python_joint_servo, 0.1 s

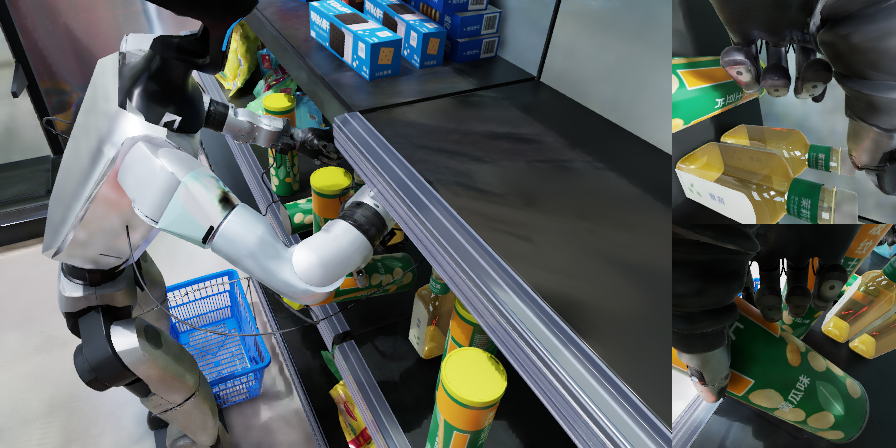R joints -87 -55 44 9 -81 -87 3, 247 -76 129, 20 -29 -94, 34 -88 34, 59, tips -11 -57 143, -10 -141 140, 8 -81 91, 21 -85 88, 33 -90 77. L joints -29 37 -15 12 -49 -9 3, 311 192 176, 25 -96 -13, 84 28 -46, 65, tips -45 74 111, -37 164 107, -15 99 72, 1 101 74, 16 98 65. Camera 59 -638 710, 21 75 -63, 96 -27 0
right.servo_j([-1.519, -0.953, 0.775, 0.163, -1.413, -1.520, 0.055])
right.gripper.move(0.059)
right.move_thumb(-0.011, -0.057, 0.143)
right.move_index(-0.010, -0.141, 0.140)
right.move_middle(0.008, -0.081, 0.091)
right.move_ring(0.021, -0.085, 0.088)
right.move_little(0.033, -0.090, 0.077)
left.servo_j([-0.499, 0.654, -0.267, 0.213, -0.851, -0.157, 0.050])
left.gripper.move(0.065)
left.move_thumb(-0.045, 0.074, 0.111)
left.move_index(-0.037, 0.164, 0.107)
left.move_middle(-0.015, 0.099, 0.072)
left.move_ring(0.001, 0.101, 0.074)
left.move_little(0.016, 0.098, 0.065)

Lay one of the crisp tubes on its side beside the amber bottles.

right.servo_j([-1.606, -0.861, 1.000, 0.281, -1.814, -1.232, -0.140])
right.gripper.move(0.040)
